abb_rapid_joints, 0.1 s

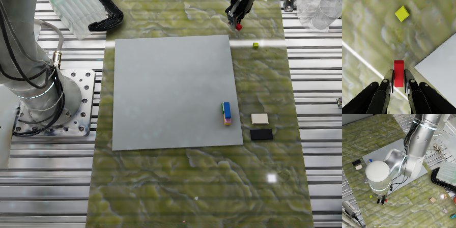R joints 35 -36 1 104 0 50 77, 567 266 37, -1 -1 -100, -67 -75 1, 15. Camera 356 -357 827, 0 36 -93, 100 0 -1
MoveAbsJ [34.7,-35.9,0.5,104.3,-0.1,49.7,76.6], vmax, fine, tool0;
g_MoveTo 15.0;

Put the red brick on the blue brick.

MoveAbsJ [36.0,-34.9,-0.9,104.0,0.7,48.8,81.4], vmax, fine, tool0;
g_MoveTo 0.0;
